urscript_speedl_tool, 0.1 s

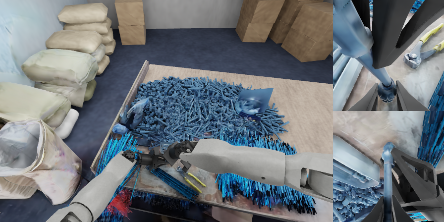R 0 777 391, -39 86 34, -65 0 -76, 10. L -3 846 388, 92 38 9, 10 0 -99, 22. Base. Camera 873, 0 75 66, 100 0 0

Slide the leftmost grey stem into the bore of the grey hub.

speedl(in_tool([0.003, 0.001, 0.016, 0.00, 0.00, 0.00]), a=5) # right
rq_move(255) # right
speedl(in_tool([0.000, 0.000, 0.000, 0.00, 0.00, 0.00]), a=5) # left
rq_move(255) # left
set_base([0.000, 0.000, 0.00])
